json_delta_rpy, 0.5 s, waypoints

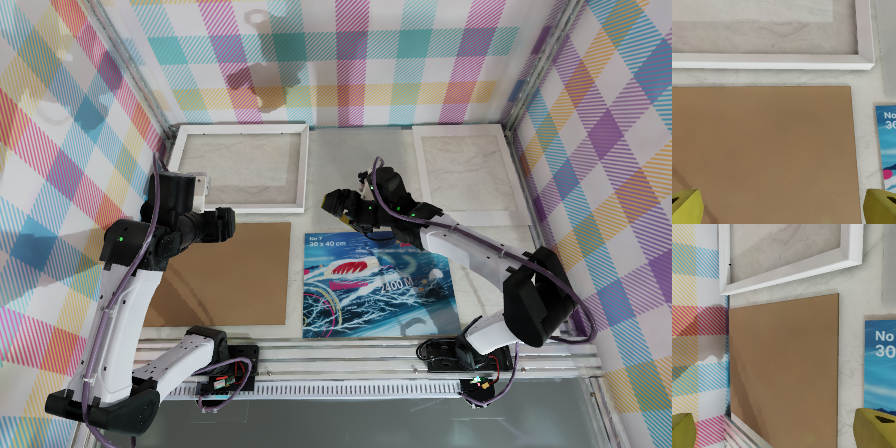R 302 11 200, 38 76 -53, 1 -58 -82, 66. L 232 273 296, 63 0 -78, 0 -100 0, 70. Camera -160 -3 951, 50 1 -87, -1 -100 -2

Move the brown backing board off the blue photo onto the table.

{"done": true}
